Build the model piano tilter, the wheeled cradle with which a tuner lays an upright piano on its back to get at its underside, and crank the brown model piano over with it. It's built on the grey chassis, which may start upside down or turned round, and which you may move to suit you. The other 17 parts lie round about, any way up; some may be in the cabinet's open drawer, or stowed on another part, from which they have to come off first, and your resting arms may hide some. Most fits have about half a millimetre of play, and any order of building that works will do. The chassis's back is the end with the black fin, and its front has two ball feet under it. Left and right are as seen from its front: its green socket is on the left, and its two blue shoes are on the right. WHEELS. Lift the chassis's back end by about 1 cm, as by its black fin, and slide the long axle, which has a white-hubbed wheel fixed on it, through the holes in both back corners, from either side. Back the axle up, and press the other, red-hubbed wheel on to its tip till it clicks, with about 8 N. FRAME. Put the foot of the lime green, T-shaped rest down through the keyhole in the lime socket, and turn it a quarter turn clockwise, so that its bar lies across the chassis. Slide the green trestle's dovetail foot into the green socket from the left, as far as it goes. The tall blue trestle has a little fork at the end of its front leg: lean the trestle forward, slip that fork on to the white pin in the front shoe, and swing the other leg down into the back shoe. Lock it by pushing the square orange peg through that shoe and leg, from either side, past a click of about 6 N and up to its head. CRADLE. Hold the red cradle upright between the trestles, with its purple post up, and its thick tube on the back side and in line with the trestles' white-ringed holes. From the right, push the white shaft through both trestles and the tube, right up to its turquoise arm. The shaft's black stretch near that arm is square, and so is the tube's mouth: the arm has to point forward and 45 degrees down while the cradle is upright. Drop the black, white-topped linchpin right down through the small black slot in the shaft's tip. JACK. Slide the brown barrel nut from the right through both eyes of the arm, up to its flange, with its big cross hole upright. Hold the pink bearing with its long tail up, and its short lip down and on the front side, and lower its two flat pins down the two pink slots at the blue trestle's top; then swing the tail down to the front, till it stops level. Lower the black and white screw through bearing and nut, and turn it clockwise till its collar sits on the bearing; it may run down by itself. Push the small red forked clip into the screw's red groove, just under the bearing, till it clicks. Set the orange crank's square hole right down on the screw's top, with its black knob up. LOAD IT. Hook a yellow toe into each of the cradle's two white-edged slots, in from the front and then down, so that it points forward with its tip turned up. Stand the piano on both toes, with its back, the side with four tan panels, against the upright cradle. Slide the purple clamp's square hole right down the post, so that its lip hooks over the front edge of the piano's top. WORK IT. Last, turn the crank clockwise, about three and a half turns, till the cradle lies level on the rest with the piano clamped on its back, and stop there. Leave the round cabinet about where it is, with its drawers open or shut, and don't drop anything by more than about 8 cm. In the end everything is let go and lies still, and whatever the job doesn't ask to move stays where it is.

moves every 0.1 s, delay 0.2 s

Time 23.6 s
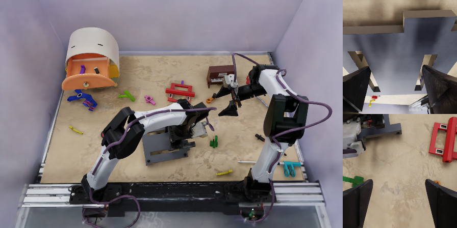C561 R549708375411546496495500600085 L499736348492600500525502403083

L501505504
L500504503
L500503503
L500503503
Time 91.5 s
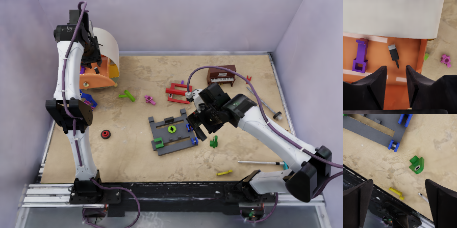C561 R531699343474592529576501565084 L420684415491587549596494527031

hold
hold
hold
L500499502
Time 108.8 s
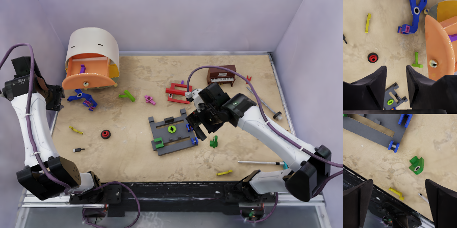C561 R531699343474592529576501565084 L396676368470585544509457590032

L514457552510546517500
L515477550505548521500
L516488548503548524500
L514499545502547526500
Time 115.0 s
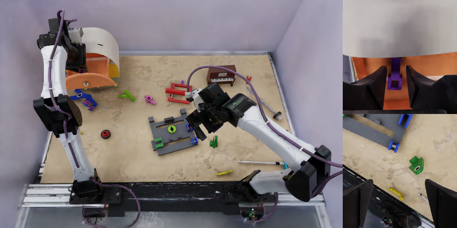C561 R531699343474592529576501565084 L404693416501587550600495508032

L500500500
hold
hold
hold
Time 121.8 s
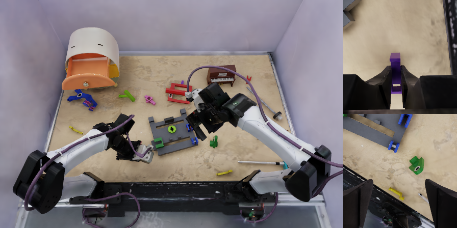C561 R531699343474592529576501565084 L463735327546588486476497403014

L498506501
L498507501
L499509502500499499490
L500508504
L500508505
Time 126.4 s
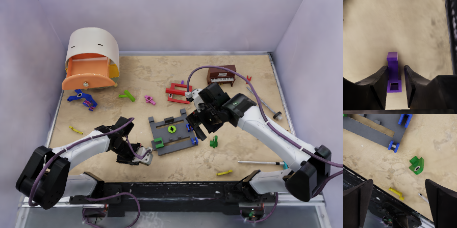C561 R531699343474592529576501565084 L462740325547587484476495403026

L501500502
hold
hold
hold
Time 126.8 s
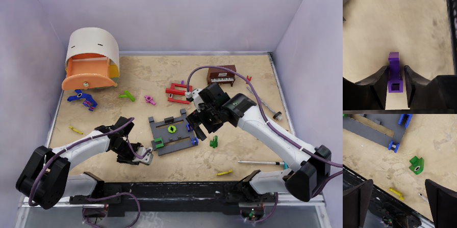C561 R531699343474592529576501565084 L462740326547587485476496403026

L498494500
L496488501
L492477502
L490467504500499500500
L484459513503488501500
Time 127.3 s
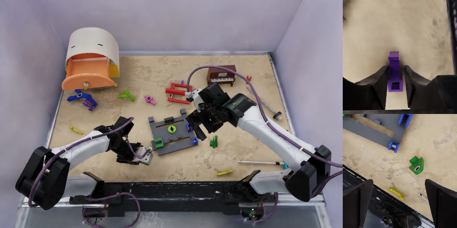C561 R531699343474592529576501565084 L462739326547587485477496403026

L478458518505478503500
L472462524507467503473
L470466528508459503473
L469470531508455501483
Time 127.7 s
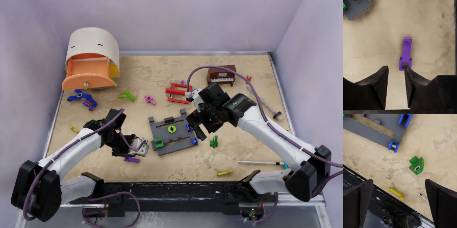C561 R531699343474592529576501565084 L457726334550587501492506400017

L470470535509453499500
L471467540512452496500
L472465544515452493500
L473463546517452490500
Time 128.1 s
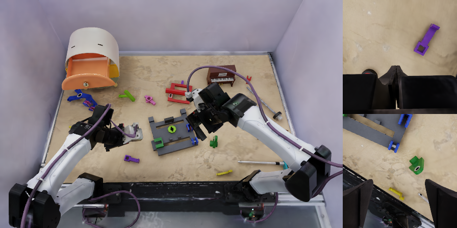C561 R531699343474592529576501565084 L449719342543586527533514407000

L473461548519452488500
L473459549521453486500
L473457550523454484500
L472454551526455481500
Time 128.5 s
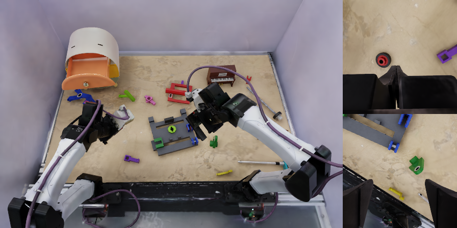C561 R531699343474592529576501565084 L441712353530578554570520431000

L472453551527456480500
L472454549529458477500
L472455547529459476500
L472459546529463476500
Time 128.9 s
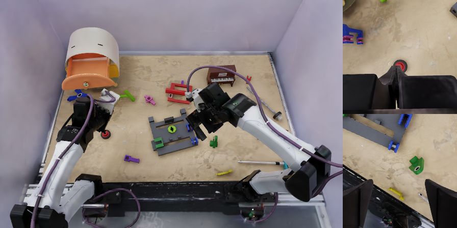C561 R531699343474592529576501565084 L434703364517564575591518463000

L473460545528466477500
L478469543523475482500
L484476541517482487500
L489481534513489492500
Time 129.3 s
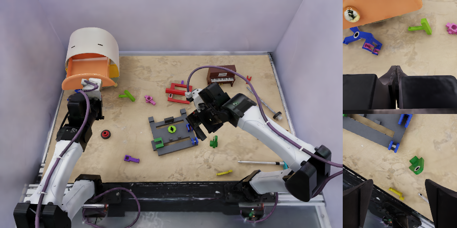C561 R531699343474592529576501565084 L427694376500545589600504498000

L492482528510493495500
L493478521510495497500
L494475516511495498500
L495474513510496499500
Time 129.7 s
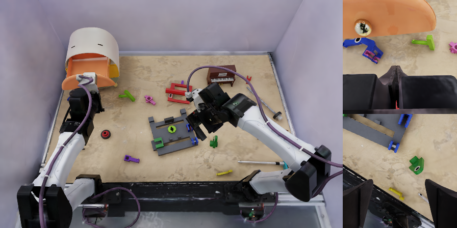C561 R531699343474592529576501565084 L425695383495541591600497507000

L495476511509496499500
L495478510508496499500
L496479510508496499500
L496481509507497499500
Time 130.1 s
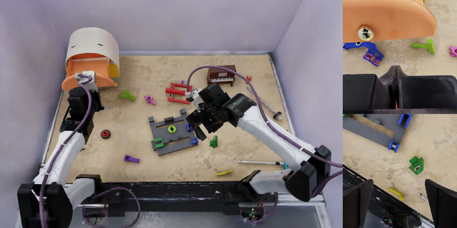C561 R531699343474592529576501565084 L424694384495539592600496508000

L497488506505498499500
L498495503
hold
L499502500
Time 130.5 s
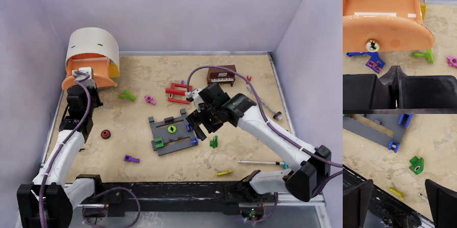C561 R531699343474592529576501565084 L424688387492533594599495510000

L500502499
L500502499
hold
hold
L501502499
L501502499
L501502499
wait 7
L500501504
L500501510
L499501519
L497497528
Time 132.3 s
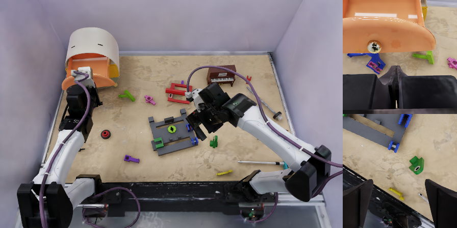C561 R531699343474592529576501565084 L423689387492533594599494511000

L496492533
L496488535505500501500
L497487535505501501500
L497487535505501501500
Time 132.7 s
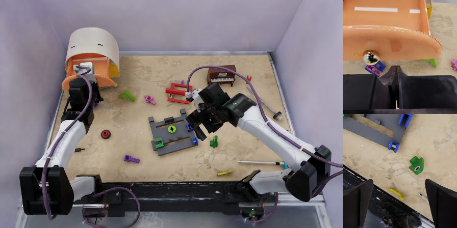C561 R531699343474592529576501565084 L422692394491537592599495512000

L496487536505501501500
L496486536506501501500
L496486535506502501500
L497486532506502501500
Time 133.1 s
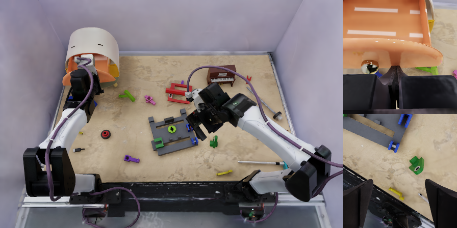C561 R531699343474592529576501565084 L421692403491538592599495512000

L498485528506502502500
L498485524506501502500
L498485521506501502500
L498486518505501502500
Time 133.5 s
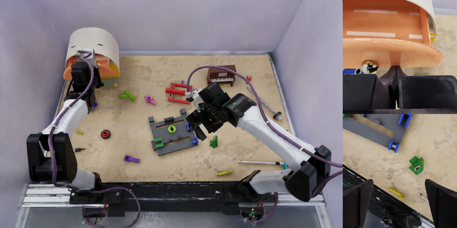C561 R531699343474592529576501565084 L420692410491538592599494512000

L498487517505501502500
L498488514505501501500
L498489514505501501500
L498489514504501501500
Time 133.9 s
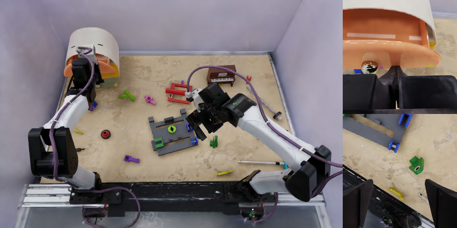C561 R531699343474592529576501565084 L420691414491537593599494512000

L498489514504501501500
L498489512504501501500
L498491508504501501500
L498491506504501502500
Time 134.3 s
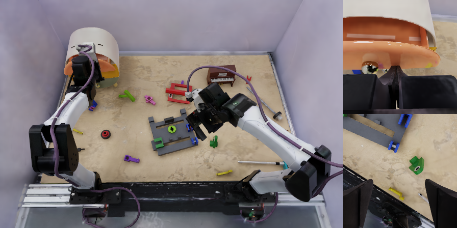C561 R531699343474592529576501565084 L420691417491536593599494512000

L498491506504501502500
L499491506504501502500
L499492506504501502500
L499492506503501501500
L499493505503501501500
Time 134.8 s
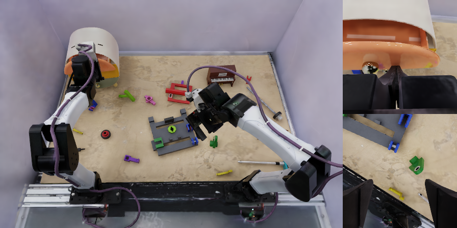C561 R531699343474592529576501565084 L420690417491536593599494512000

L499495503
L500497501
hold
hold
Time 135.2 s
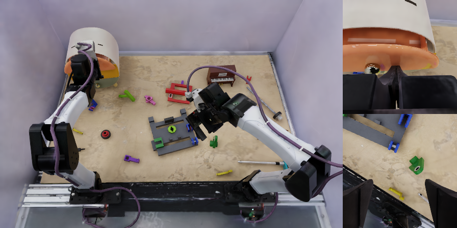C561 R531699343474592529576501565084 L419688419492533594599495511000

hold
L501502499
L500502499
hold
L500502499
L501502499
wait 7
L500501502
L500501505
L500501505
L499501508
L499501509
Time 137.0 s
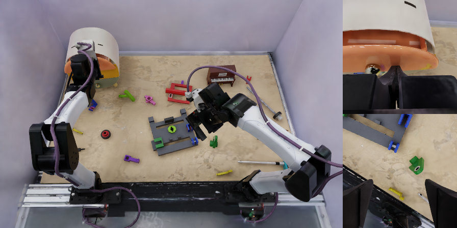C561 R531699343474592529576501565084 L419688419492532594599495510000

L499500508
L499500509
L498499509
L498499508
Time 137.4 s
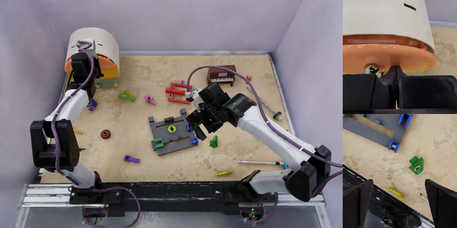C561 R531699343474592529576501565084 L419689421492533594599495510000

L498499508
L498499509
L498499508
L497499509
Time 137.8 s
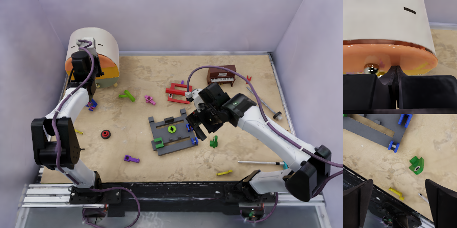C561 R531699343474592529576501565084 L419689423492533594599495510000

L497499509
L497499508
L500500500
L500500500500500500500
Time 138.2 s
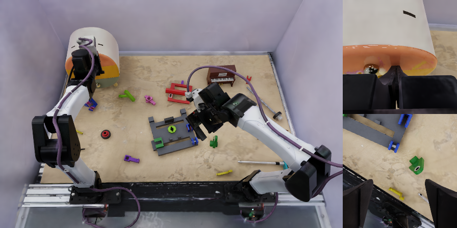C561 R531699343474592529576501565084 L420689425493533594599495509000

hold
hold
R511503508500502498460 L500500493
R522506516500503496460 L502500487
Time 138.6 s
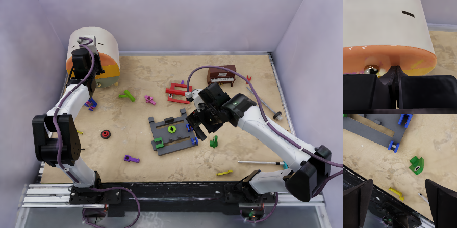C561 R531699343474592529576501565084 L420689425494533594599495509000

R541511529499505492460 L504501476
R554516537497505490486 L505499467
R561520541495503488490 L507495458497500500500
R563519541494501489500 L507494455494501500500
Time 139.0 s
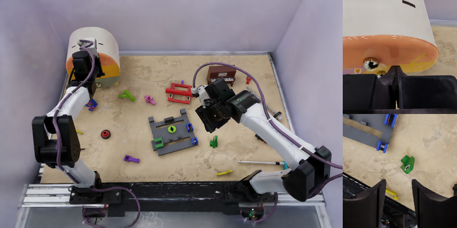C561 R538701349479593531580498560038 L420691422494535593599495509000

R561515541493498490500 L509504449480502500500
R560513541493497492500 L511518442467504500500
R560513540492495493500 L512530438455505499500
R561516537491494494500 L512531436450505499500
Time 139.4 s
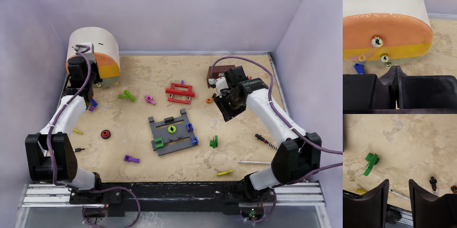C561 R561708365494597525585492552032 L421688409494543590600495509000

R562517534490494495500 L512532436451506498500
R563517532489493496500 L513539437451506498500
R564518528488493497500 L512540441456506498500
R565519525486493498500 L510531448463505499500
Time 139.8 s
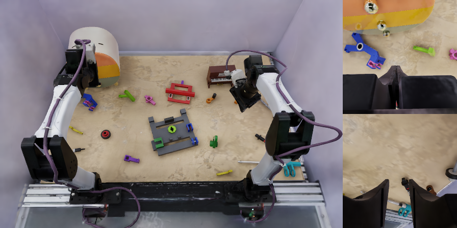C561 R582714378500599516585492552032 L423691397498572569600496508000

R566521517484494499500 L508519461475504499500
R567523512483495500500 L507510472484504500500
R561523500482497501500 L506506481490503500500
R555521491481499501500 L506504487493503500500
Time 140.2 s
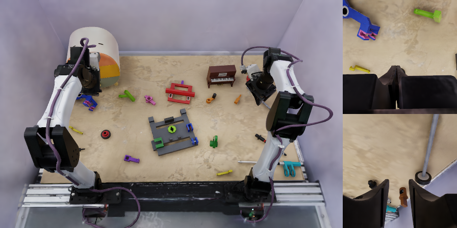C561 R601719388501600508585495553032 L424698388500587549600496507000

R540516482483500501500 L506503490495503500500
R529511479484500501500 L506502492496503500500
R514505480488499501500 L505502493496502500500
R505500485491498501500 L503501495497502500500
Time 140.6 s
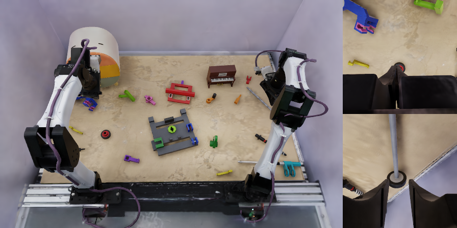C561 R619726390500600497586501551032 L424699385501589545600496506000

R500499487493498501500 L500501498
R499498489494498500500
R500499491495499500500
R500499492495499500500
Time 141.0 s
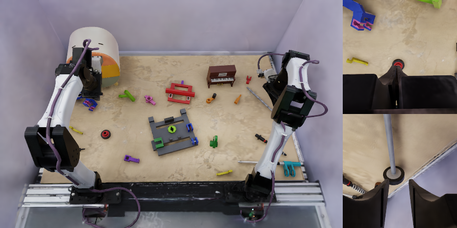C561 R621727388500600492586504551032 L426699384502590543600497504000

R499499493496499500500
R499501495497499500500
R499501496
R499502498
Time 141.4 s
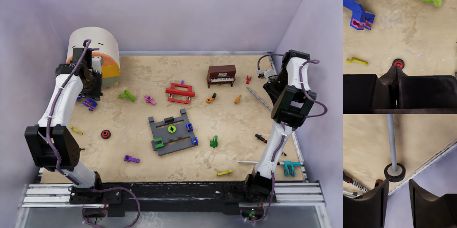C561 R621726387500599489586506551032 L426699383502591542600497503000

R499502499
R499502499
R499502500
R499502500
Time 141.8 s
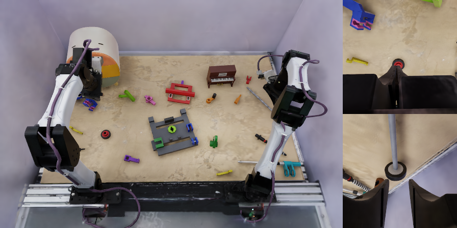C561 R621726386500599488586506551032 L426699383502591542600497503000

R499502499
R499502499
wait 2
R500499502
R500499502
hold
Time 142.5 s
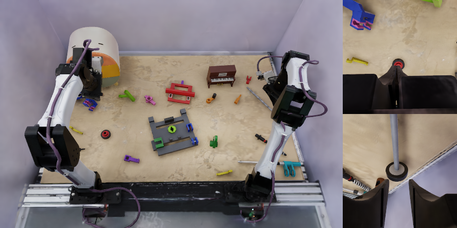C561 R621727385500599487586507551032 L426699384502591542600497503000

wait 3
R499507501
R498515500
R498514499
R498514499
R498510503504501500500
R498510502503501500500
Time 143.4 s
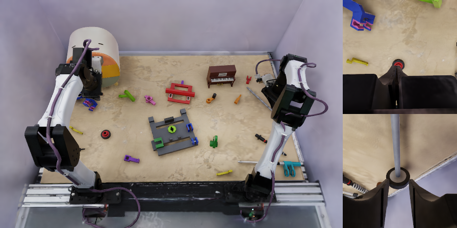C561 R621731384499599485585508551032 L426699384502591543600497503000

R498506502504501500500
R499500504505501499500
R498500503504500499500
R498498504504500499500
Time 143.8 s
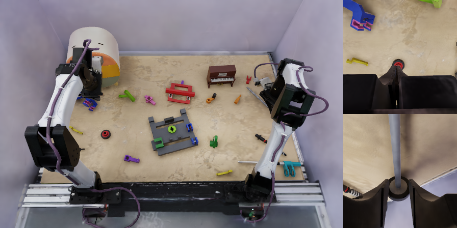C561 R620737383499599484585509551032 L426699384502591543600497503000

R498496505505500499500
R498495505505500499500
R498492504504500499500
R498492504504500499500
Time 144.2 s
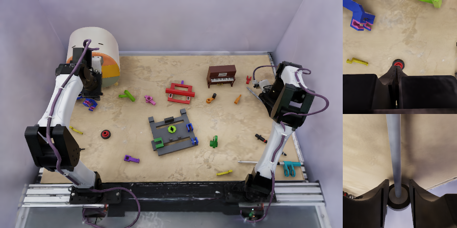C561 R620740383499599485585509551032 L426699384502591543600497503000

R498492504503501500500
R497492504503501500500
R497491504503500500500
R498491504503500500500
R498492504503500500500
R498492504503500500500
R498492503503500500500
R497493502
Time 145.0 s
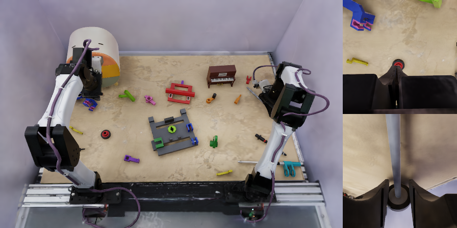C561 R620740383500599486585508551032 L426699384502590543600497503000

R498495501
R498499500
R499502499
R500503498
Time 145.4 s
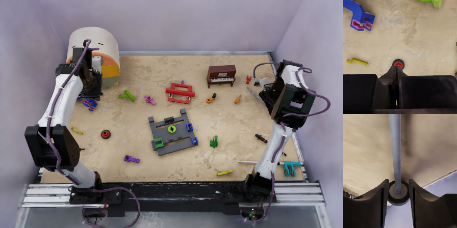C561 R620738384500599489585506552032 L426699384502590543600497503000

R500502498
R500502498
R500502499
R500502499
R500502499
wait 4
R500501500499500500469
R500501500500500500469
R500501500500500500479
R500501500500500500492
